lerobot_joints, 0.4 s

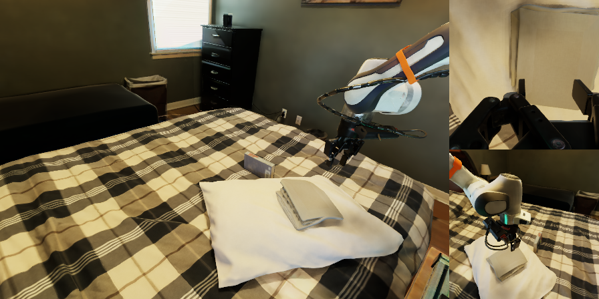R joints -9 -1 -15 -141 6 139 -6, 436 -184 316, 1 8 -100, 39 92 7, 55. Camera 189 552 744, 65 -56 -51, -63 -77 6
{"j1.pos": -9.3, "j2.pos": -1.3, "j3.pos": -15.0, "j4.pos": -140.6, "j5.pos": 5.6, "j6.pos": 139.2, "j7.pos": -6.4, "grip.pos": 63}

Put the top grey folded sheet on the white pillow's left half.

{"j1.pos": -9.9, "j2.pos": 2.6, "j3.pos": -15.5, "j4.pos": -142.2, "j5.pos": 10.0, "j6.pos": 145.2, "j7.pos": -9.2, "grip.pos": 64}
